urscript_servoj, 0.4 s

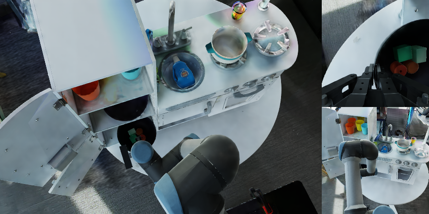R joints -160 -19 94 -175 -94 -68, 557 328 -300, 17 -1 -98, 98 -4 17, 4. Camera 311 338 1119, 27 -10 -96, -35 -94 0
servoj([-2.7880, -0.3245, 1.6476, -3.0508, -1.6412, -1.1816])
rq_move(242)

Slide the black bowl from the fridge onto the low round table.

servoj([-2.7720, -0.3364, 1.7156, -3.1044, -1.6464, -1.1480])
rq_move(255)
